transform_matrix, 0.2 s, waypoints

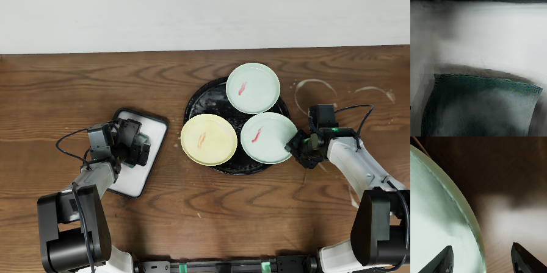R 331 -233 49, 18 14 -97, -70 -68 -22, 43. L 392 265 28, 59 -24 -78, -38 -93 0, 95. Camera 70 56 909, 35 -2 -94, -4 -100 1
right matrix: 0.695 -0.697 0.175 0.331 -0.718 -0.681 0.142 -0.233 0.020 -0.225 -0.974 0.049; gripper: 0.043
left matrix: 0.716 -0.380 0.586 0.392 -0.297 -0.925 -0.237 0.265 0.632 -0.004 -0.775 0.028; gripper: 0.095

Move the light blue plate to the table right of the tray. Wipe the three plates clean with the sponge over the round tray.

right matrix: 0.708 -0.687 0.164 0.329 -0.706 -0.695 0.135 -0.232 0.021 -0.212 -0.977 0.047; gripper: 0.042
left matrix: 0.720 -0.368 0.589 0.390 -0.279 -0.930 -0.239 0.264 0.635 0.008 -0.772 0.026
